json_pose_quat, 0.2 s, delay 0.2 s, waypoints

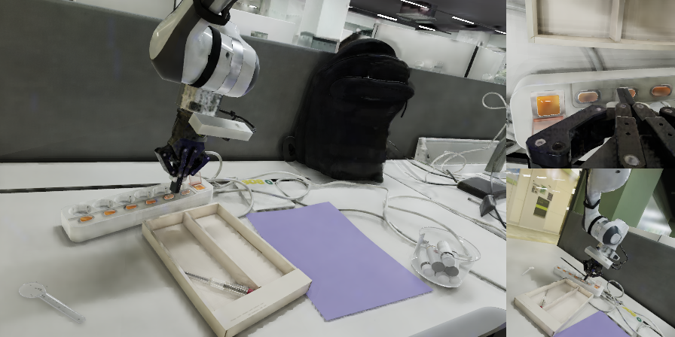R 674 144 66, -6 18 -98, -28 94 19, 0. Camera 69 318 382, 80 -47 -37, -44 -88 17
{"arm": {"position": [0.674, 0.144, 0.066], "rotation": [0.015, 0.144, -0.985, -0.093], "gripper": 0.000}}

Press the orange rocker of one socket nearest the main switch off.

{"arm": {"position": [0.678, 0.147, 0.056], "rotation": [0.016, 0.147, -0.985, -0.084]}}
